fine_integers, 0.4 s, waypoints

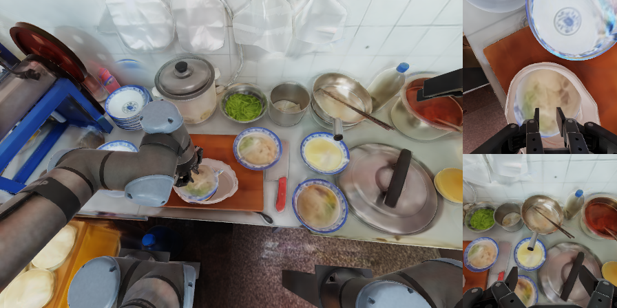R 373 -359 431, 48 1 -88, 3 -100 0, 88. L 306 167 117, 0 0 -100, 92 -40 0, 28. Camera 73 0 744, 45 7 -89, 8 -100 -4
37341,-35912,43109,-30369,-403,-7746,8759,30564,16666,11652,26316,17157,-2,2838

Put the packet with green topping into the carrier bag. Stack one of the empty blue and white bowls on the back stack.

37341,-35911,43111,-30368,-404,-7746,8760,30586,16674,12485,26312,17175,-53,2649
